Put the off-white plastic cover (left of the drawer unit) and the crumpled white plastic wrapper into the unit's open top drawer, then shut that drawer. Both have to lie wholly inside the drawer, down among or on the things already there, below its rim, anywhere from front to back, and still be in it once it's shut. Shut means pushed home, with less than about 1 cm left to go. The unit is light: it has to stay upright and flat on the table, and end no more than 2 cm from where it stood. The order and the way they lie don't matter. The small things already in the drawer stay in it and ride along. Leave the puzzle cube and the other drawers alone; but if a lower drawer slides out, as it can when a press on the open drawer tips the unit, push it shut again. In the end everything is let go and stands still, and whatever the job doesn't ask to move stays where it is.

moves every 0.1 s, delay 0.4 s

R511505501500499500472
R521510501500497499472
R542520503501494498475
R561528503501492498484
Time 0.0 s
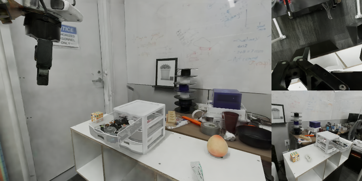C511 R439514337484598493439496579088e379417249

R576535504500490498494
R585538505500489498500
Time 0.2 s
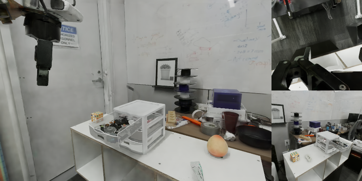C511 R439514337484598493439496579080e379417250

R589539507500488498500
R590540508499487498500
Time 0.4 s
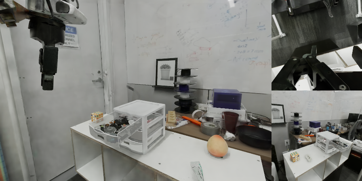C511 R443517338485599494437496578063e381416252

R590540508499487497500
R590540509499487497500
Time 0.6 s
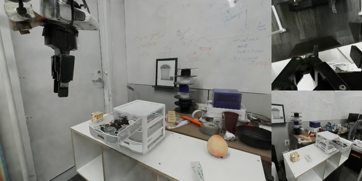C511 R453521338487599494434495575060e386415257

R590539508500487497500
R590539508500487497500
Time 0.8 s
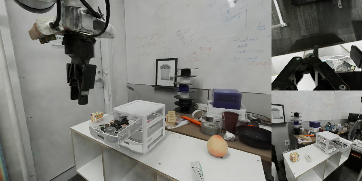C511 R464527339488599495430495571060e394414264

R591539508500487497500
R590539509501488497500
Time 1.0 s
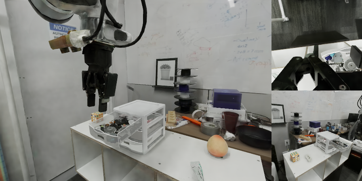C511 R476533340489599495426496567060e402414272

R590540511502488498500
R590540512503488498500
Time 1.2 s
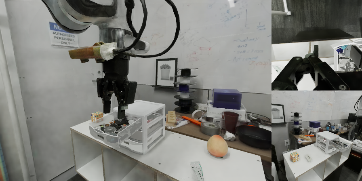C511 R487538341491599494422496563060e410417279

R590541512503488498500
R591541513503488498500
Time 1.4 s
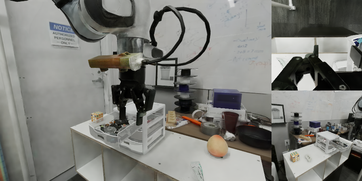C511 R499544342493600494418498558060e418420286

R588540513503488498500
R586540515503488498500
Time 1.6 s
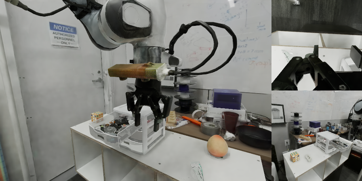C511 R511549343494600494415498553060e426425291

R570541514504487498500
R555542513504486499500
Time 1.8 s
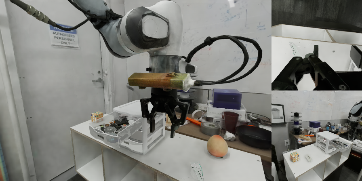C511 R522555343495600494412499548060e434431296

R536536511504487499500
R524528510505489499500
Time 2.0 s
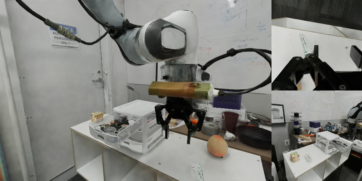C511 R534561344497600495410500543060e441439300

R517515509504493499500
R512505508504496499500
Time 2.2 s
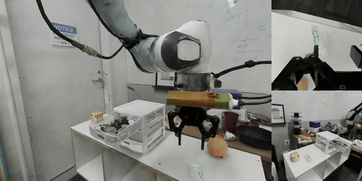C511 R543567345499600496407500538060e448447302

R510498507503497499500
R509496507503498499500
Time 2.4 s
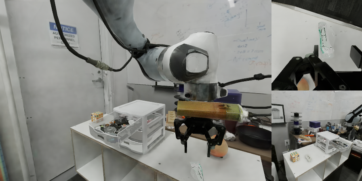C511 R547573346498600496405500532060e452452303

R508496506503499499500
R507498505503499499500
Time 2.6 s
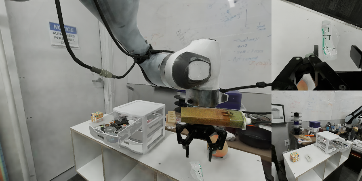C511 R549577346498600497404499529060e454455303

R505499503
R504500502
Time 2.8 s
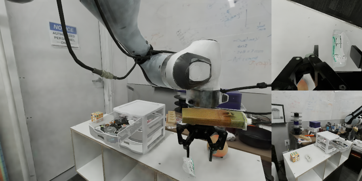C511 R549577347499600497404499528060e454456303

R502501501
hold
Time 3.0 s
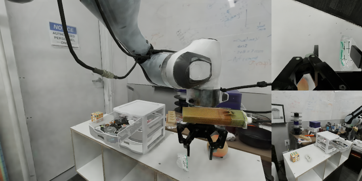C511 R550576348499600498404500528060e454456303

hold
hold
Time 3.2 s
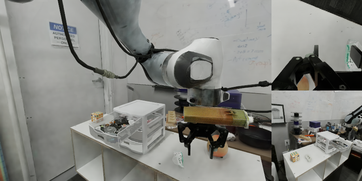C511 R551576348499600499404499527060e454456302

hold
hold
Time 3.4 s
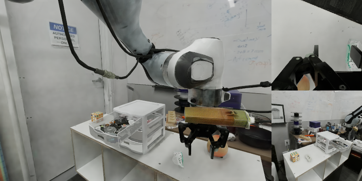C511 R551576348499600500404499527060e455456302

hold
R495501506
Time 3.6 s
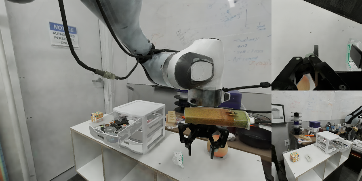C511 R551576348499600500404499527060e455456302

R490503512
R482506523499499500500
R474509531
R471514534
R470518533498500499500
R478523521
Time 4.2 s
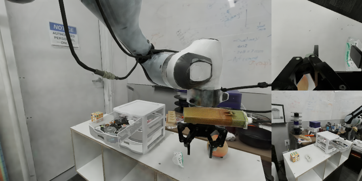C511 R550576350499600501403499526060e455456303

R486528509
R494528499
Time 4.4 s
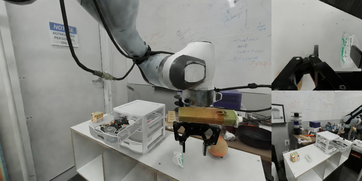C511 R547578355499600501403499525060e454457304

R498528494
R499521495
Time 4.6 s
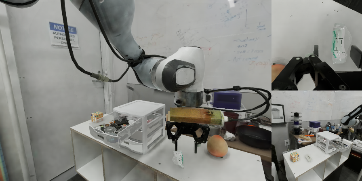C511 R542580361499600501403499524060e453457307

R500515496
R501508497
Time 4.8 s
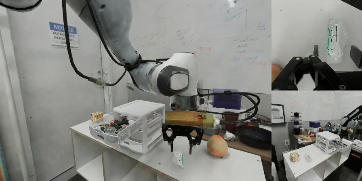C511 R540584363499600501403499523060e452459309

R502503498
R502500498
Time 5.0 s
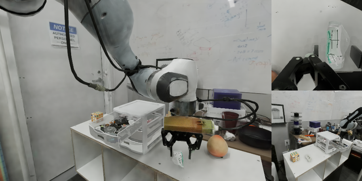C511 R540588363499600501403499523060e453461309

R502499498
R502499498
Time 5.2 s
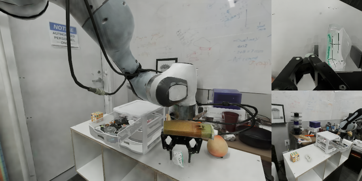C511 R539591362499600501403499523060e454462310

R501500498
R501500497
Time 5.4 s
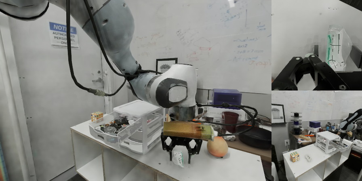C511 R539591362499600501403499523060e454462310

R501500497
R501500497
R501500498
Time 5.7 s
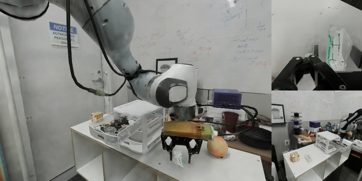C511 R539591363499600501403499524060e454462310

hold
hold
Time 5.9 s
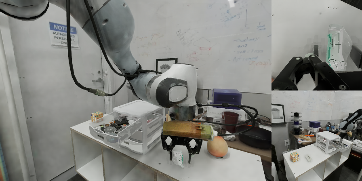C511 R539591363499600501403499525060e454462310

hold
hold
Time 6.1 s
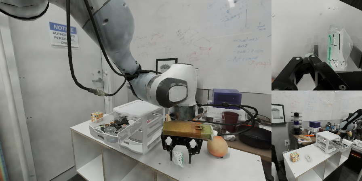C511 R540591362500600500403500525060e454462310

R500500500500500500460
R500500500500500500460
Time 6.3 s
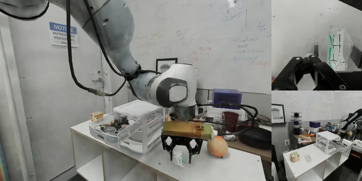C511 R540591362500600500403500525060e454462310

R500500500500500500460
R500501500500500500460
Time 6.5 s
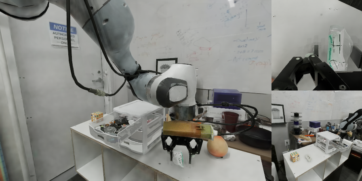C511 R540591362500600500403500525060e454462310

R500501500500500500462
R500501500500500500471
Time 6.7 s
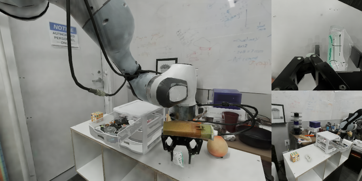C511 R540591362500600500403500525052e454462310

R499488500500500501481
R499475500500500501482
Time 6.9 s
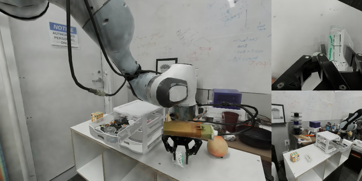C511 R540591362500600500403500525033e454462310

R499451500500500501482
R496429499500500501482
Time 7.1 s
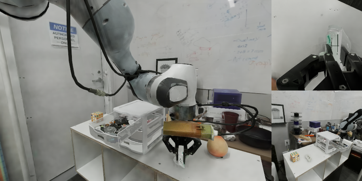C511 R540591362500600500403500525019e454462310

R487411498
R478403497499502502490
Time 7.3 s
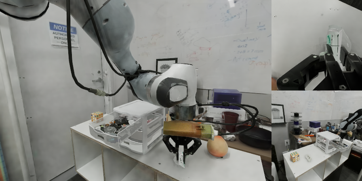C511 R540591362500600500403500525018e454462310

R459407498499505502490
R443415498499508503490
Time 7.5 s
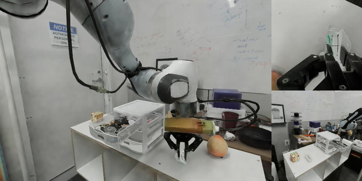C511 R542586363501600500403501525018e453460309

R424432500498511503490
R411446500498513503490
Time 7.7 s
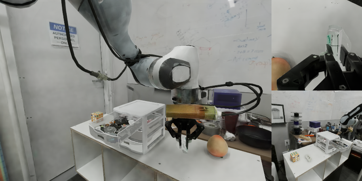C511 R543574364502600501403501525018e451455307

R401462500498515502490
R396473499499516502490
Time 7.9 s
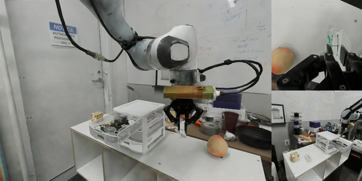C511 R540560365502600501404501528018e446447305

R396481497499516501490
R400485497500516500490
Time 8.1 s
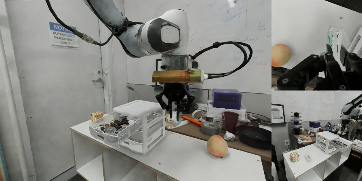C511 R532550367501600501406501534018e440439303

R414495495500514500490
R426504495501512500490
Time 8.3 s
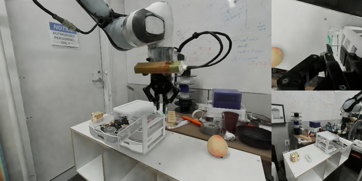C511 R520545370500600500409500541018e432433301

R449512492501508499490
R467517491501504499490
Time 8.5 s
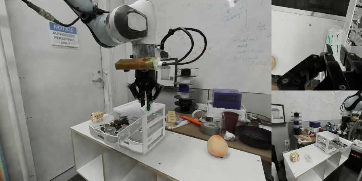C511 R506542371499600499413500549018e425427298

R481512491
R488505492
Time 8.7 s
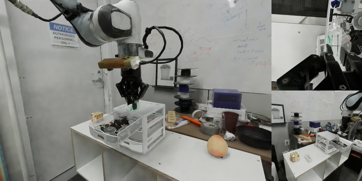C511 R494542372499600499416500555018e419423295

R492500494
R493497496
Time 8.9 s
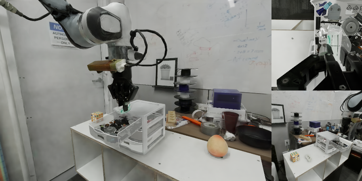C511 R487544372499600499419500558018e416422294

R493497496
R493497495
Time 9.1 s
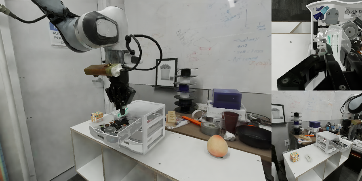C511 R485546371499600499419500559018e416422294

R493497496
R494497496
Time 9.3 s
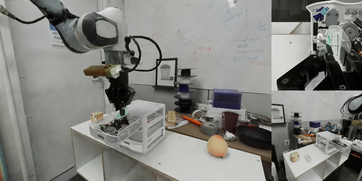C511 R485547370499600500420500559018e416422294

R496497498
R498498499
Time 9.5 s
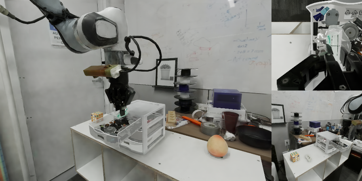C511 R485547370500600500420500559018e416422293

hold
R502501500
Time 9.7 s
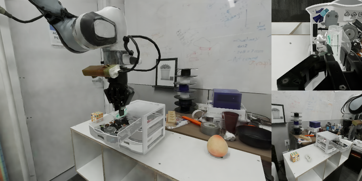C511 R484546370500600500419500559018e415421293

R502502500
R502502500
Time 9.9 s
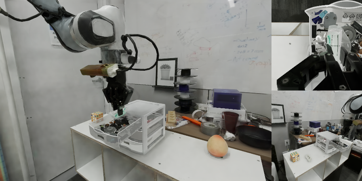C511 R483546369500600500419500559018e414421292

R502502501
R501502501
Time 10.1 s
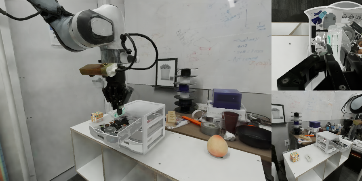C511 R483545369500600500419500559018e414420291

R501502502
R501502502
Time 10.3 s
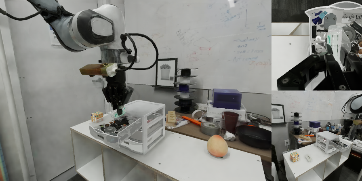C511 R483545369500600500419500559018e414420291

R501502501
R501502501
R501502501
R501501501
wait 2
R501499501
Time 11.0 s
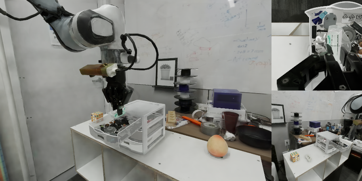C511 R483546369500600500419500559018e414420291

R501499501
R502506497
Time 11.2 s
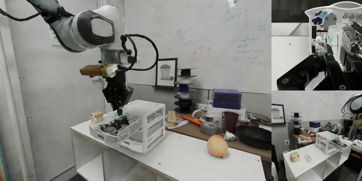C511 R483546369500600500419500559018e414421292

R502513493
R501522492
R500528491
R498530493
R498528495
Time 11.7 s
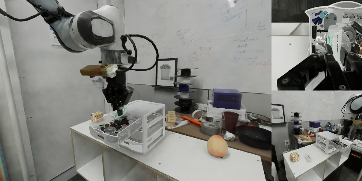C511 R483546369500600500419500559018e415421292

R498522496
R498516497
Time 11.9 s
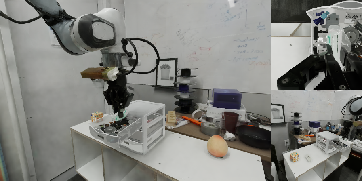C511 R484549368500600500420500560018e416421293

R498509497
R498504497
